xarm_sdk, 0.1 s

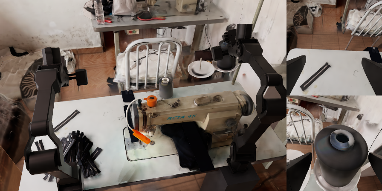R 434 -418 293, 84 -20 -50, -9 -97 24, 84. L 354 323 280, 75 -3 -66, -2 -100 2, 86. Camera -409 143 895, 70 -13 -70, -18 -98 0
right.set_servo_cartesian([434.2, -418.1, 293.1, 154.6, -56.3, 16.5])
right.set_gripper_position(834)
left.set_servo_cartesian([354.4, 322.7, 280.3, 178.4, -49.0, -0.1])
left.set_gripper_position(846)

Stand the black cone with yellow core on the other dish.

right.set_servo_cartesian([398.8, -406.0, 314.6, 154.6, -56.5, 16.6])
right.set_gripper_position(850)
left.set_servo_cartesian([354.4, 322.7, 280.4, 178.4, -49.1, -0.1])
